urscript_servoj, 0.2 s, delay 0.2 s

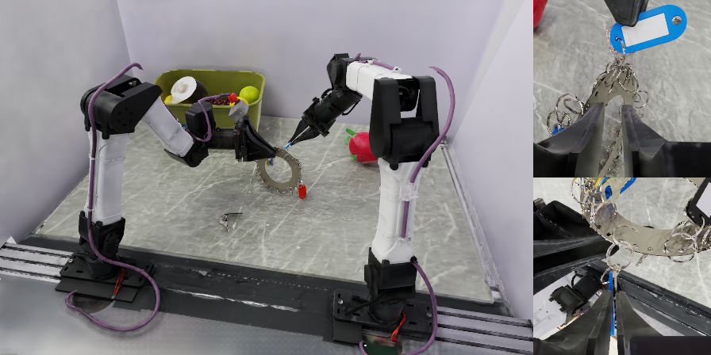R joints 17 107 96 -56 -34 42, 348 -74 192, 12 62 -77, -25 -73 -63, 4. L joints -25 113 49 65 59 -3, 344 -13 151, 11 -99 3, -99 -11 2, 14. Camera -452 -143 705, 77 14 -62, 17 -98 0
servoj([0.3044, 1.8762, 1.6722, -0.9820, -0.5991, 0.7354]) # right
rq_move(245) # right
servoj([-0.4302, 1.9679, 0.8616, 1.1291, 1.0274, -0.0466]) # left
rq_move(215) # left

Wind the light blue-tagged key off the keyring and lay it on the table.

servoj([0.3002, 1.8963, 1.6961, -0.9875, -0.5940, 0.7196]) # right
rq_move(255) # right
servoj([-0.4348, 1.9700, 0.8739, 1.1164, 1.0250, -0.0407]) # left
rq_move(218) # left
